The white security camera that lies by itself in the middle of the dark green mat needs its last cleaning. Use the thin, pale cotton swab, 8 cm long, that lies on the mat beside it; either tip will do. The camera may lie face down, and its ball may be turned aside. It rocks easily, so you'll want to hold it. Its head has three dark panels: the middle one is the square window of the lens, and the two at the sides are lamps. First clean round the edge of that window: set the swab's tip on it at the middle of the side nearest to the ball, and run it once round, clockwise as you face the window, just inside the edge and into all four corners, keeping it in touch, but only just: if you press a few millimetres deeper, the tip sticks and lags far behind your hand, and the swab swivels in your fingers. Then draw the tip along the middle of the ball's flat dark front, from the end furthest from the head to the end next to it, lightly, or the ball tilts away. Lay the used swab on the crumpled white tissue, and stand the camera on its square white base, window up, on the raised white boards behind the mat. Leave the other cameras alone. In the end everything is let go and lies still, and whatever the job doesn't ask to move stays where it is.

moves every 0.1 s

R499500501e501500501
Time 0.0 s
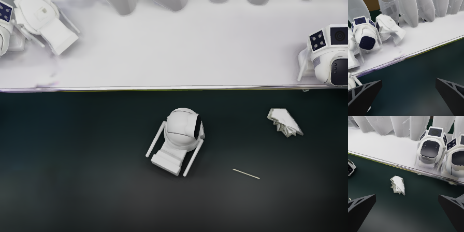C571 R597666282470558576593500537089e596596164 L391662283529558576592505462090e425647179

R495501504500497500500e505500504
R488501509499494499500e510501510
R482502514499491499500e515501515
R475501518499488498500e520501521
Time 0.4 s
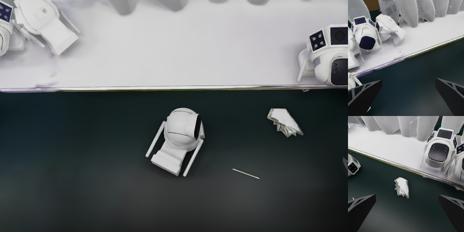C571 R592667285464559572589499545089e600596169 L391662283529558576592505462090e425647179

R470502520498485498500e523501527
R464502521498483497500e525500533
R460503522498481496500e526500539
R455503522498479496500e526499545
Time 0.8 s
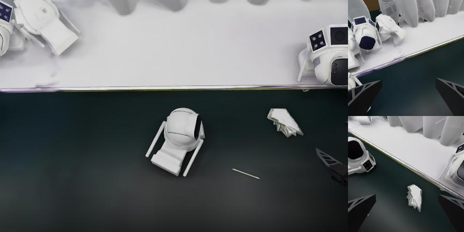C571 R577668293451563560576497565089e609596182 L391662283529558576592505462090e425647179

R452503521498477495500e525498551
R450504518498476493500e522496555
R447503515498474492500e518494560
R444503512498473491500e514493564
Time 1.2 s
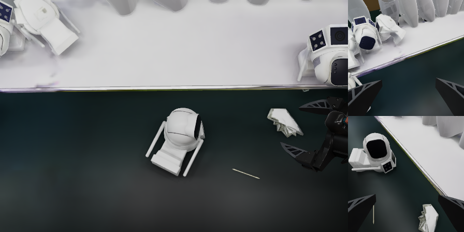C571 R557669299440570539548493587089e617594205 L391662283529558576592505462090e425647179

R444504509499473490500e508491568
R445505504499473490500e502488569
R446505501499472489500e495487570
R447505498500472488500e488485571
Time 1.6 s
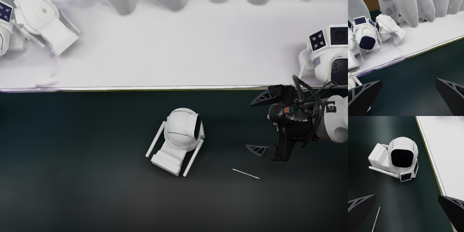C571 R535671300441580515511489599089e616589232 L391662283529558576592505462090e425647179

R451506494501472487500e480482569
R453507491502472486500e474482565
R457507489503473486500e467482561
R459507487503474486500e462481557
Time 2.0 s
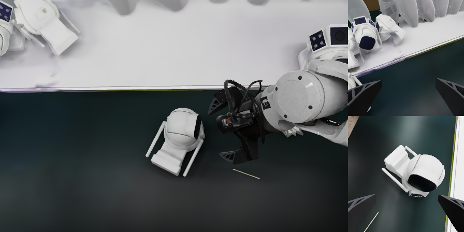C571 R517674296455589498471488595089e605582257 L391662283529558576592505462090e425647179

R464508486504475486500e457481552
R467508485504475486500e454482546
R472508485504476487500e452483539
R474508486505478488500e451484533
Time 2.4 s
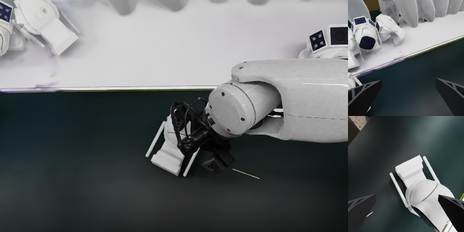C571 R505677290474596492440490579089e586575274 L391662283529558576592505462090e425647179

R478508486506480488500e451485527
R481508485505481488500e452487522
R484507486505482489500e454488517
R486507489505484491500e458490513
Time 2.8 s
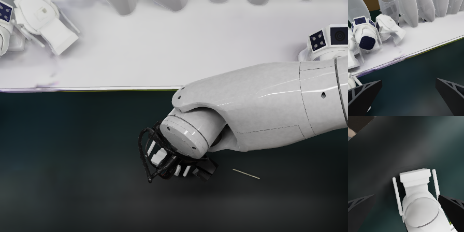C571 R498680284491599495420495560089e568571282 L391662283529558576592505462090e425647179

R489506490504486492500e464492509
R492505492504489493500e469494506
R494504494503491495500e475495504
R496503496502494496500e482496502
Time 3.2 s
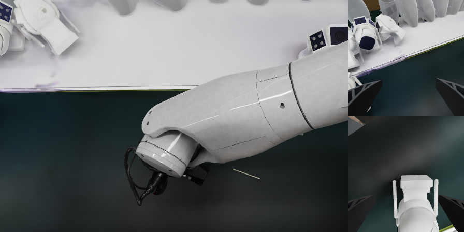C571 R495682281499600499412500548089e556568284 L391662283529558576592505462090e425647179

R498502498502496498500e489498501
Re495499500
hold
hold
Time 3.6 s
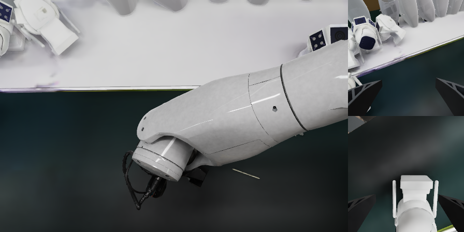C571 R494682281501600501411500546089e554568284 L391662283529558576592505462090e425647179

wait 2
R497505502
R494509504
R494510504
R495511504
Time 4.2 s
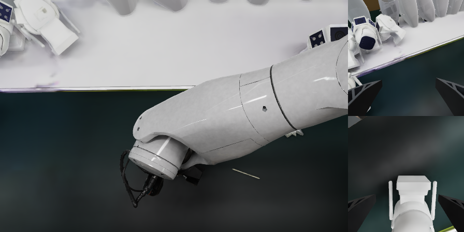C571 R492685282501600501411500546089e552570285 L391662283529558576592505462090e425647179

R495513504
R496511503
R497512503
R496513503
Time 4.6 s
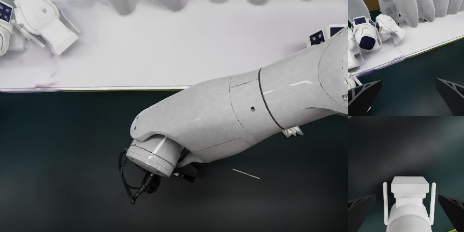C571 R491690283501600501411500546089e549573286 L391662283529558576592505462090e425647179

R497512502
R498511501
R499512501
R499512500
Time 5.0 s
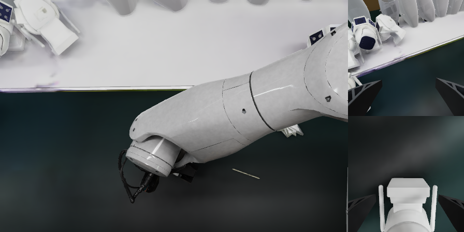C571 R490694284501600501411500546089e548576286 L391662283529558576592505462090e425647179

R499509500
R499508500
R499508500
R499508500
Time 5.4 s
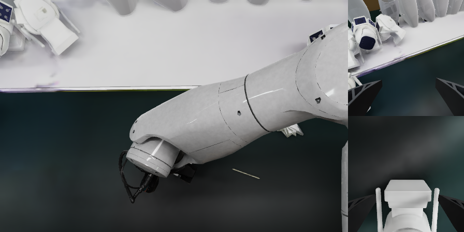C571 R490697284501600501411500546089e546579287 L391662283529558576592505462090e425647179

R499507500
R500507500
R500506500
R500505500
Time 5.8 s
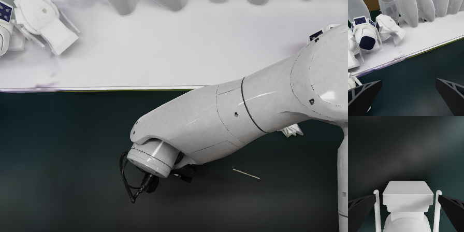C571 R490699284501600501411500546089e546580287 L391662283529558576592505462090e425647179

R499505500
R500505499
R500505499
R500505500
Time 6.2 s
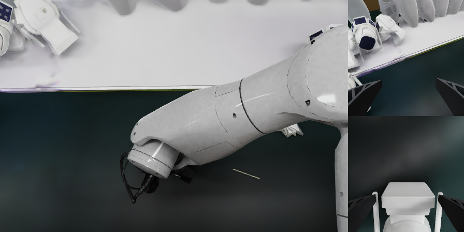C571 R490701284501600501411500546089e545582287 L391662283529558576592505462090e425647179

R499505500
R500505500
R500505500
R500505500
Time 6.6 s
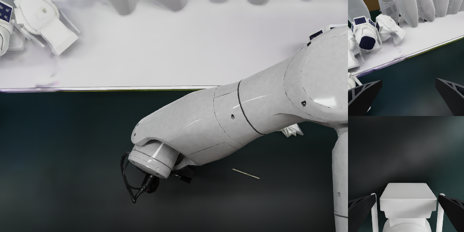C571 R490703284501600501411500546089e545583287 L391662283529558576592505462090e425647179

R499505499
R499505499
R500504500
R500502500500501500460
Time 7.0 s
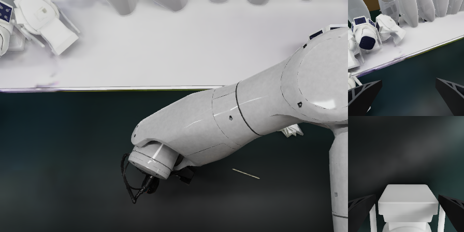C571 R490704284501600501411500546083e544584287 L391662283529558576592505462090e425647179

R500501500500501500460
R500500499500500500460
R500500499500500500460
R500500499500500500460
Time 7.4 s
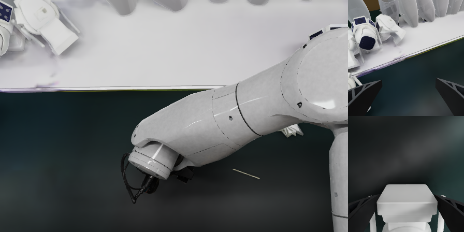C571 R490704284501600502411500546076e545584287 L391662283529558576592505462090e425647179

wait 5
R500497500497503502490
R500494501495505504490
R500490503492508506490
R500487505489510507490
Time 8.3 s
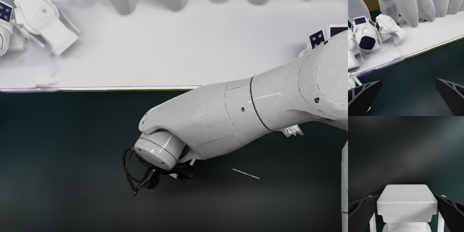C571 R489702284494600492415499553076e551584287 L391662283529558576592505462090e425647179

R500485508488511508490
R499485510488512508490
R499484510488513508490
R500483510488512509490
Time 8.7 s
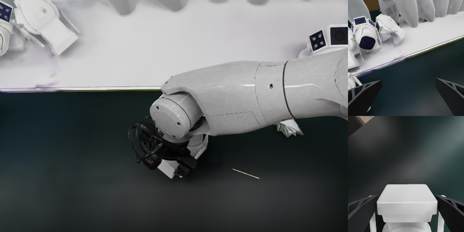C571 R489696286483596478423501564076e560585286 L391662283529558576592505462090e425647179

R500483510488512509490
R500483511488512508490
R500484510488512508490
R499483511488512509490
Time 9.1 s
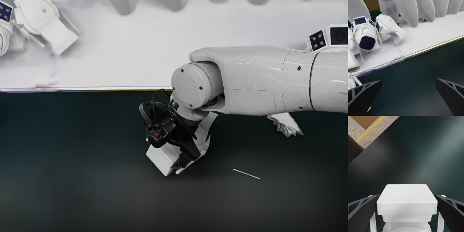C571 R489690288468588465434506575076e568587284 L391662283529558576592505462090e425647179

R499484511488512509490
R500485512488512509490
R500486512487512509490
R500487513487512508490
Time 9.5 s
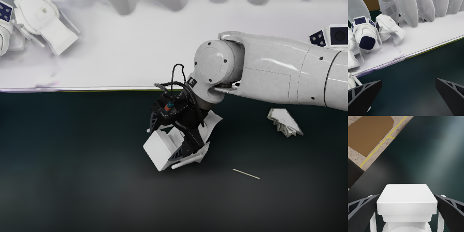C571 R488683292449573455447515584076e574592282 L391662283529558576592505462090e425647179

R499489513488512508490
R499489512488512509490
R500491512488512509490
R500492512488512509490
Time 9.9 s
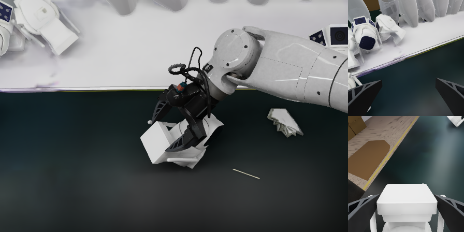C571 R487679296434558452459526588076e577598280 L391662283529558576592505462090e425647179

R500494512488512509490
R500495512488512508490
R500493512488512508490
R499491511487512509490
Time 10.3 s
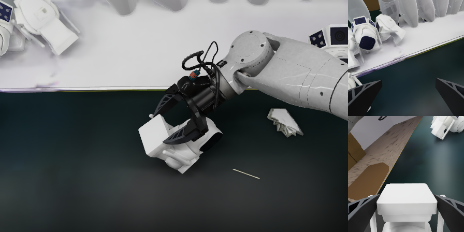C571 R487677300421541455470538587076e578604278 L391662283529558576592505462090e425647179

R500490512488512509490
R500490512488512509490
R500489511488512509490
R500490511488511509490
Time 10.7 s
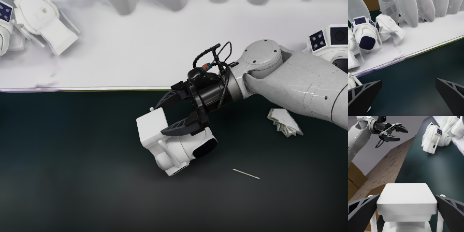C571 R486673303410523463479551583076e581610275 L391662283529558576592505462090e425647179

R501489510488511509490
R501489510488512509490
R501489509487512509490
R500489508487511509490
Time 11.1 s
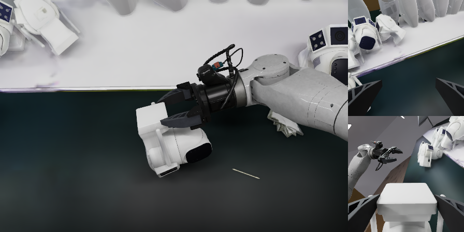C571 R487669306403507476486564575076e583615272 L391662283529558576592505462090e425647179

R500489506490510508490
R500489505491509507490
R500492503495505504490
R500496502
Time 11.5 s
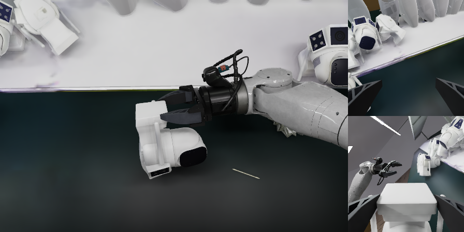C571 R486667307401498485488571569076e586617269 L391662283529558576592505462090e425647179

R500496503
R500497502
R500497502
R500497502
R500497502
R500498502
R500498501
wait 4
L500501502500500501500e498500501
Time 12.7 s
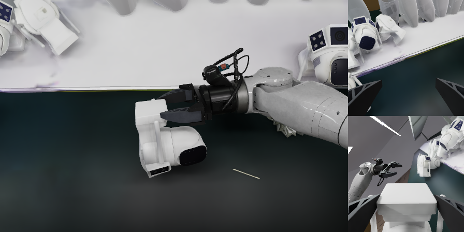C571 R486666308401498485488571570076e586617269 L391662283528558576592505462090e425647179

L499503509499501504500e493499502
L498505518498503508500e485497505
L498507527498504513500e478495507
L498508534498505517500e473493510
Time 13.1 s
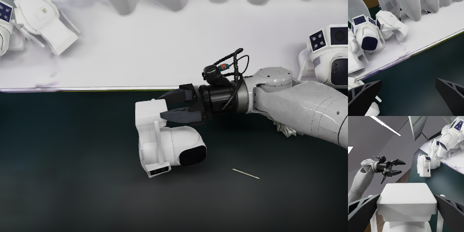C571 R486666308401498485488571570076e586617269 L389665291522564573590517459090e419645181

L501508540499508521500e467491512
L503507544500509524500e463487515
L506507546501511527500e460484518
L510505546502513530500e459480521
